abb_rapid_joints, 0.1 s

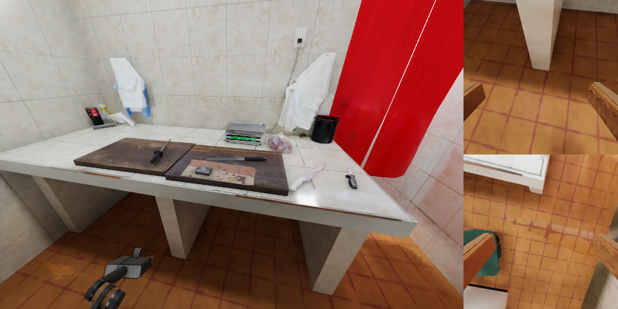R joints 81 46 70 74 -28 64 -28, 394 -696 190, 21 -1 -98, -1 -100 1, 72. L joints -83 -89 106 -103 19 46 -21, 537 425 -298, 73 1 -68, -1 -100 -3, 72. Base. Head 0 26. Camera 94 -2 486, 89 0 -45, 0 -100 0
T_ROB_R: MoveAbsJ [80.6,46.4,70.0,73.9,-28.3,64.0,-27.9], vmax, fine, tool0;
T_ROB_R: g_MoveTo 71.9;
T_ROB_L: MoveAbsJ [-83.4,-88.5,105.5,-102.9,18.7,46.2,-20.8], vmax, fine, tool0;
T_ROB_L: g_MoveTo 72.0;
Set_base [0.0,0.0,0.0];
Set_head [0.0,26.5];

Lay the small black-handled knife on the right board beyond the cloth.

Set_base [9.8,1.1,0.7];
